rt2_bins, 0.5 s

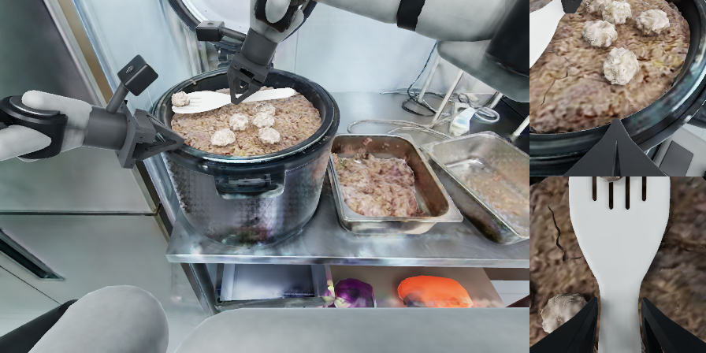R 568 115 302, 9 42 -90, 98 -17 2, 34. L 421 210 293, 46 -68 -57, -83 -56 -1, 0. Base. Camera 65 61 571, 70 0 -71, 0 -100 0

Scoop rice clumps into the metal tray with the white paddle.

0 123 105 133 182 121 126 191 128 128 128 128 128 128 255 128 128 128
